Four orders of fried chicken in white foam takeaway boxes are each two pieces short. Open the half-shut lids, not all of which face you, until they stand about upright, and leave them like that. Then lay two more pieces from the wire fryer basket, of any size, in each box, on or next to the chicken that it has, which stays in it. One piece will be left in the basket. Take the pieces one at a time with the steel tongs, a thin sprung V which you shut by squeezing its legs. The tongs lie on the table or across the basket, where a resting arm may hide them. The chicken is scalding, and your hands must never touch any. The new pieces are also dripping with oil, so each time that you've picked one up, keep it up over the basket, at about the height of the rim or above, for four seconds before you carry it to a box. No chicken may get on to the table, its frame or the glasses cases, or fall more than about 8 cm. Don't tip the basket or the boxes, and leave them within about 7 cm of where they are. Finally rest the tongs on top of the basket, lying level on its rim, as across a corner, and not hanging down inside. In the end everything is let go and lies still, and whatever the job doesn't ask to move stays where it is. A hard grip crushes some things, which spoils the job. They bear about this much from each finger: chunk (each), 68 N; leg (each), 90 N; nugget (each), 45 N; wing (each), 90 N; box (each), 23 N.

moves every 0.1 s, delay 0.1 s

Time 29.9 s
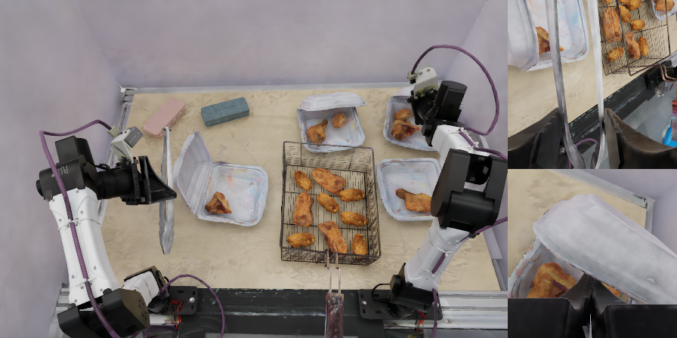C560 R612711425501546589592466517000 L445680340568558545573439468039

R506480529502497506500 L536497514511512484490
R507481532502497506500 L539496515512513484490
R506484533502497506500 L537494517513512483490
R505486531502497506500 L534497516512512485490
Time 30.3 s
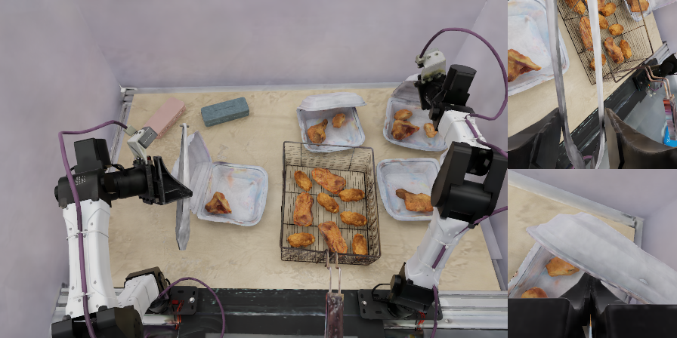C560 R617705436498543590593468517000 L457680342579545542561436453039

R507490533503497506500 L534495515512512485490
R507494534502496507500 L533494517513512485490
R507493533503497506500 L530496514511511487490
R507497533502497506500 L532497514512512487490
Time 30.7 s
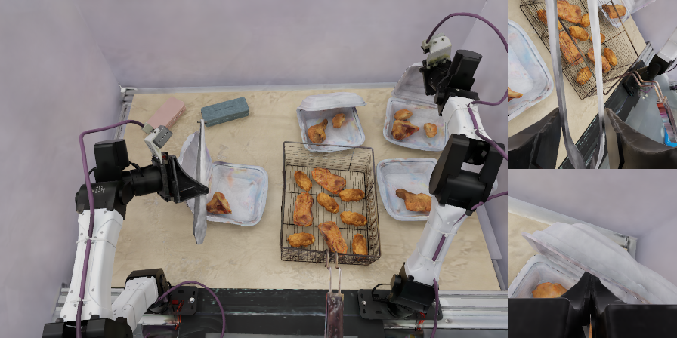C560 R620703446496541591594469518000 L465680344586534538551435443039

R506501531502497507500 L534495514514513486490
R504500528502496506500 L537497513516514486490
R503502522502497506500 L538497513516515486490
R499502510500497505500 L527495512514511489490
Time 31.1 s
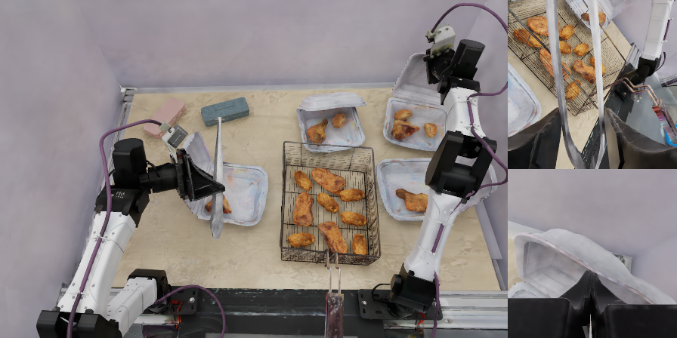C560 R624704457494538592594472518000 L475681346593522531537436433039

R496497505500498504500 L525495512513510489490
R495493502501498503500 L522497509513509490490
R495491502502498503500 L523500507512510491490
R495492502502498503500 L521502505511509492490
